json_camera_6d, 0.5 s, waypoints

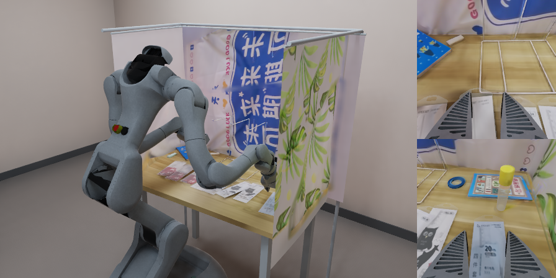R 343 263 1835, 31 52 80, 88 16 -44, 83. L 5 155 2137, 36 58 73, 81 20 -55, 64. Camera 915, 0 -94 -34
{"right": {"position": [0.343, 0.263, 1.835], "rotation": [0.361, -0.838, 0.409, 0.881, 0.163, -0.444], "gripper": 0.083}, "left": {"position": [0.005, 0.155, 2.137], "rotation": [0.465, -0.791, 0.397, 0.809, 0.198, -0.553], "gripper": 0.064}}

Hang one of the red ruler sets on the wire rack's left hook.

{"right": {"position": [0.345, 0.266, 1.835], "rotation": [0.366, -0.832, 0.417, 0.880, 0.163, -0.446], "gripper": 0.082}, "left": {"position": [0.015, 0.154, 2.143], "rotation": [0.467, -0.792, 0.393, 0.807, 0.200, -0.556], "gripper": 0.058}}
